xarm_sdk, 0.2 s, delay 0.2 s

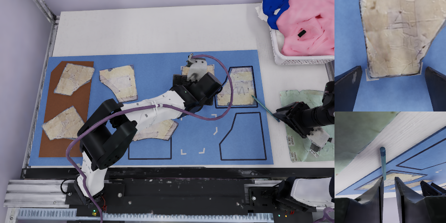R 275 -321 46, 14 32 -94, -69 71 14, 15. L 363 -23 25, 68 -1 -74, -6 -100 -3, 88. Camera 4 6 849, 33 7 -94, 3 -100 -7
right.set_servo_cartesian([274.6, -320.9, 45.6, 171.4, 18.7, -138.3])
right.set_gripper_position(141)
left.set_servo_cartesian([363.2, -23.4, 25.4, -177.5, -42.6, -4.9])
left.set_gripper_position(843)

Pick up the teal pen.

right.set_servo_cartesian([277.4, -319.4, 32.4, 179.4, 8.5, -129.0])
right.set_gripper_position(285)
left.set_servo_cartesian([363.3, -23.5, 25.5, -177.5, -42.5, -5.0])
left.set_gripper_position(850)
